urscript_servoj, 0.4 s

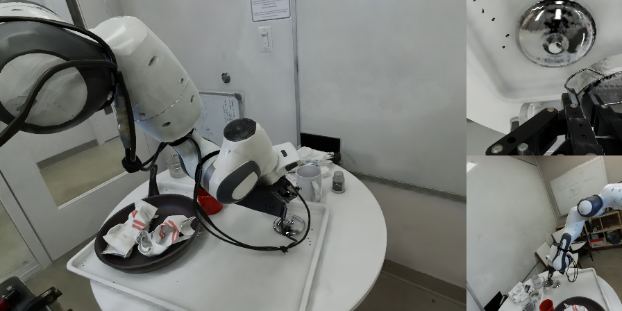R joints -30 59 15 -95 -6 181 -19, 740 -188 80, 50 1 -86, -1 100 1, 12. Camera 139 -517 585, 69 57 -45, 57 -81 -14
servoj([-0.5226, 1.0256, 0.2653, -1.6666, -0.1011, 3.1657, -0.3324])
rq_move(220)

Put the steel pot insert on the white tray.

servoj([-0.7633, 0.8035, 0.3177, -2.1658, -0.1644, 3.3835, -0.3924])
rq_move(254)
